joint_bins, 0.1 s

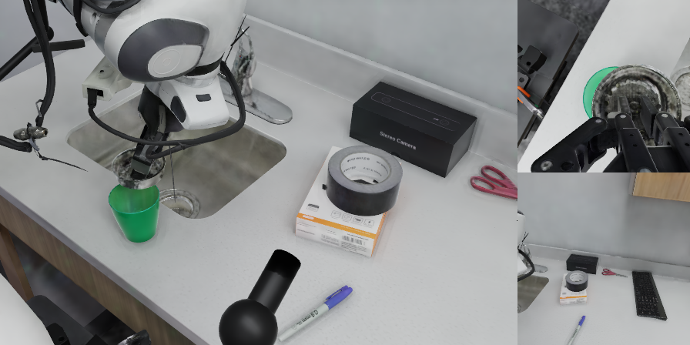R joints -8 -16 21 -150 35 123 53, 356 170 277, -19 36 -91, 89 46 0, 13. Camera -78 -388 855, 60 47 -65, 61 -79 0

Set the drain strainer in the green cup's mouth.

129 127 129 124 130 130 127 1
